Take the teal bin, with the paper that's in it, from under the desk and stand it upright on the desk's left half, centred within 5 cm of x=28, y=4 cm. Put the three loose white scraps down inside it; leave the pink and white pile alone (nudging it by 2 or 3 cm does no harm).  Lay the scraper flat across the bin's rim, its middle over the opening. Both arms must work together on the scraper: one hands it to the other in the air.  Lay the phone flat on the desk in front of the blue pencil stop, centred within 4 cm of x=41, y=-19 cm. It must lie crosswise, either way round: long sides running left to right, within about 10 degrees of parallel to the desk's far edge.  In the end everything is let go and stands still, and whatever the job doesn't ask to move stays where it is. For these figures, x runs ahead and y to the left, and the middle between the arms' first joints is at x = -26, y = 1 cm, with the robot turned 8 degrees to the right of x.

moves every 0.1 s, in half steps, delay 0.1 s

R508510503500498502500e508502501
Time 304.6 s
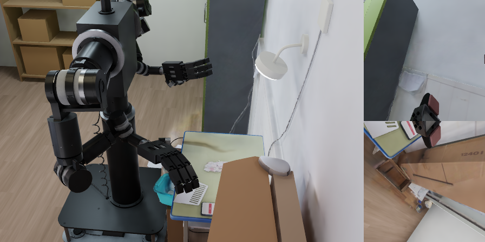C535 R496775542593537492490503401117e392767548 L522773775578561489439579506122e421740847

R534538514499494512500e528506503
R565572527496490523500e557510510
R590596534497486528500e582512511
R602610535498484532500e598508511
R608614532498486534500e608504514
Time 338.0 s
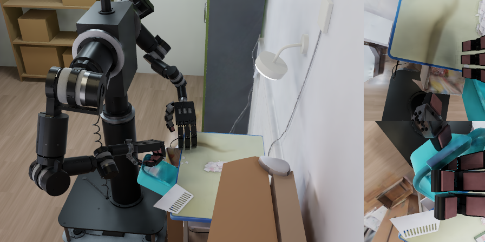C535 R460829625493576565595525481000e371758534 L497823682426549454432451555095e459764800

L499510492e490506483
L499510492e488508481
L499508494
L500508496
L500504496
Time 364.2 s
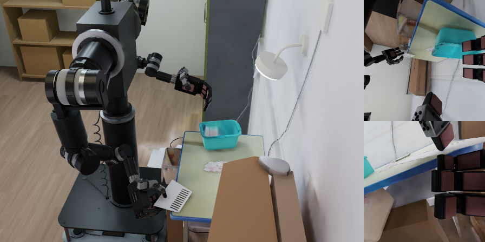C535 R485833575583482447515598490000e388765575 L518777716549443435449420532095e397757800

R502404498491502475500
R506402499489498473500
R508400497487500471500
R504446498492500485500
R500490500
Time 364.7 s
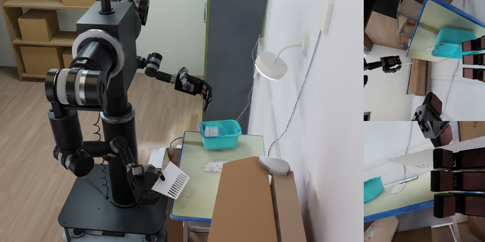C535 R486810574576460449536591481000e383764572 L518777716549443435449420532095e397757800

hold
hold
hold
R509496507502498498500e504500502
R533486527503490492500e512504503
R564470553502480484500e525506503
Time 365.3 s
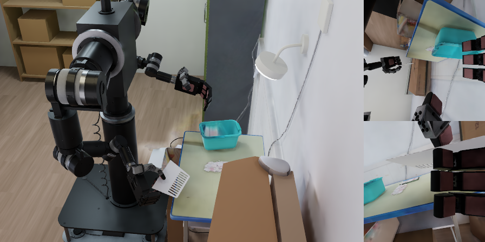C535 R490808577577458452539590484000e385765572 L518777716549443435449420532095e397757800

R587454577503472475500e537508508
R602440603505464471500e547510509
R607432627503456470500e555510510
R603424648502450468500e561508509
R590420663501446470500e566506511
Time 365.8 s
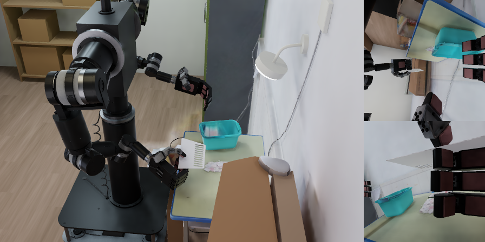C535 R517792609576438480565576508000e397767574 L518777716549443435449420532095e397757800

R573422673497444472500e568504513
R554432677495442476500e570502512
R533446675492442481500e570498510
R516462665488446485500e568496511
R504480648485450488500e564492511
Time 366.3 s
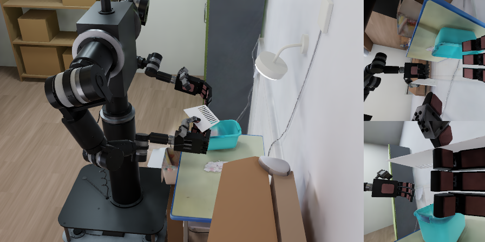C535 R529776653562424519566564539000e414767576 L518777716549443435449420532095e397757800

R496494627485454492500e557492510
R491504604483462496500e547492509
R489508580485472496500e539492508
R492510553490480497500e529494505
R495508529492488499500e516496502
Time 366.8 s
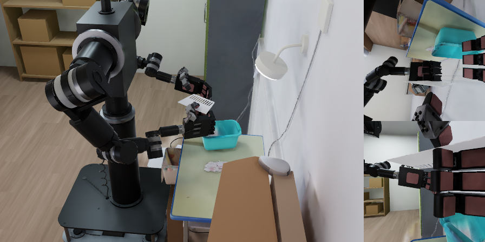C535 R527777684544426552551568553000e427765579 L518777716549443435449420532095e397757800

R499502508e506498499
hold
hold
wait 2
L503502490500500502479
L508502477500500502479
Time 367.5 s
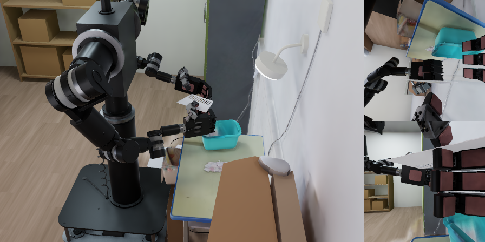C535 R527777686543427554551568553000e429765579 L518778715550443434449420531072e397758799

L509500473
L510500477
L506500481
L504500483500502500479
L506500483498502500479e511506493
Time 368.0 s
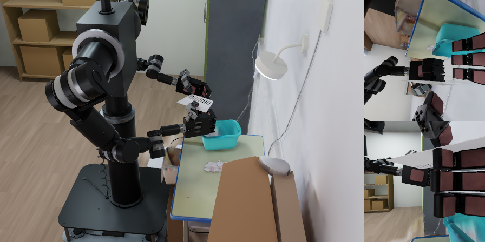C535 R527777686543427553551568553000e429765579 L520778709549443434450420532051e399760795

L506500483
L506500485
L505500487
L505500487
L503502488498500498500
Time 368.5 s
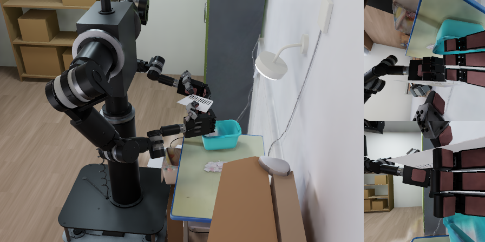C535 R527777686543427553551568553000e429765579 L522778705549443434450420533052e401761791

L503502490489502493481
L501504492481502490481
L502506496485500494500
L502504498481500490484
L504500498474500485485
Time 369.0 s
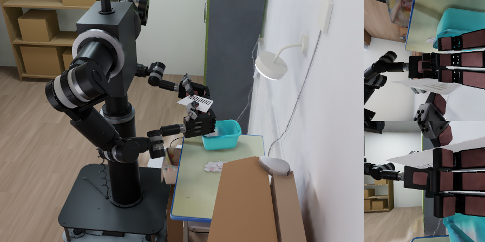C535 R527777686543427553551568553000e429765579 L522778703541428444443431545017e400761784

L506504501485498494485
L508502503496500498483
L506500501
L504498500
L504498502498500500500
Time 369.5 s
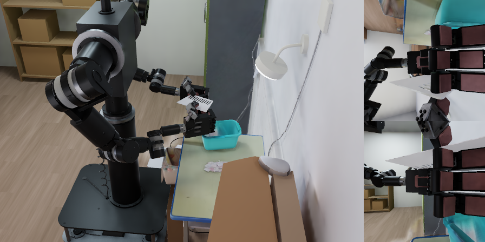C535 R527777686543427554551568552000e429765579 L523778703539424449441436550000e401762777

L504500502
L506500499
L506498501498500498500
L504500502
L504500502
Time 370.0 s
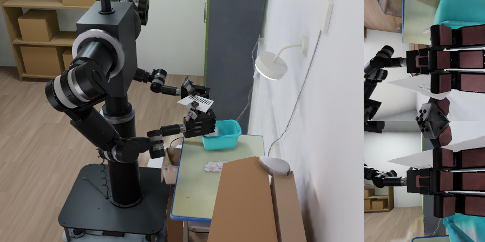C535 R527777686543427554551568552000e429765579 L525778704539422450441438551000e402762777

L504498502
hold
L502498500
L502496500
hold
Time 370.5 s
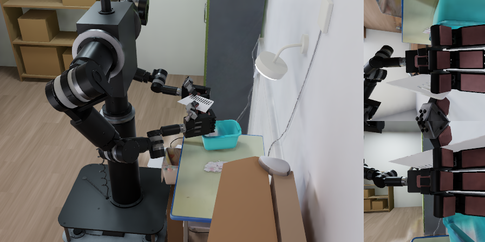C535 R527777686543427554551568552000e428765579 L525778704539422450440438551000e403762777

hold
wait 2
R499502494493500509518
R499504488484502516518
R498500480486504516520
R496498480490502515512
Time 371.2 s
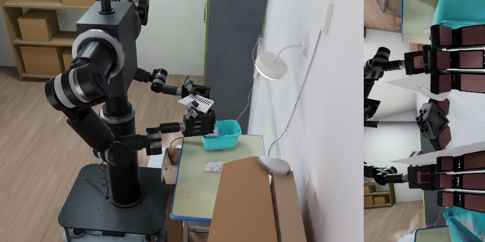C535 R526778684549437561545578544030e419765582 L525778704539422450440438551000e403763777

R498500480491502513516
R498500480489504513513
R497498476495502509500
R497496472504502504500
R495502472
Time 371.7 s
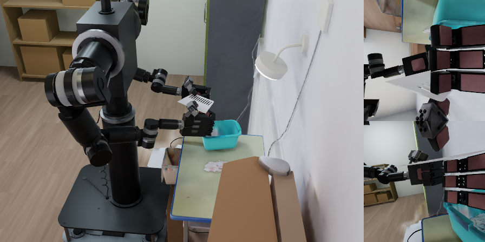C535 R525778679554446564539584538045e406762591 L525778704539422450440438551000e403763777

R495502472
R497502474
R497500474
R495500474
R495502472
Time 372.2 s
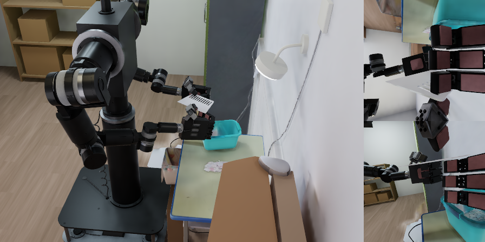C535 R524778671554446564539584538045e402763588 L525778704539422450440438551000e403763777

R497502472
R497500476
R498500486
R494474460500500500526
R488446431500500500526
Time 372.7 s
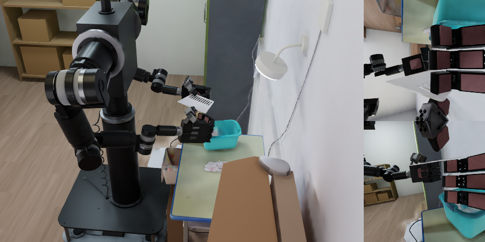C535 R523775663553446566539584538065e398761589 L525778704539422450440438551000e403763777

R495466452502504502506
R500496486
hold
hold
hold
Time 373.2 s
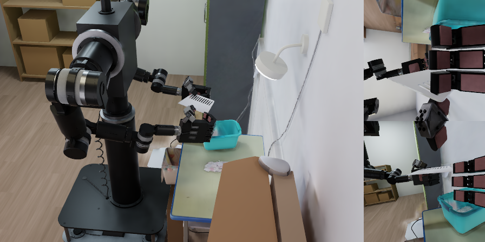C535 R522771657554446564539584538070e390756596 L525778704539422450440438551000e403763777

R503522417502512504500e485510473
R499550237503534506500e448526409
R494538299500524504500e460520430
R476512283496524498500e453512417
R469490252495526494500e445510401
R479496384496512498500e472502451
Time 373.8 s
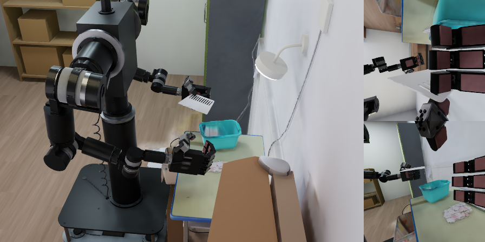C535 R518776596569446549547584527070e381759581 L525778704539422450440438551000e403763777

R496500480
hold
hold
hold
L506506495e510504495
L525524485500506500500e540514498
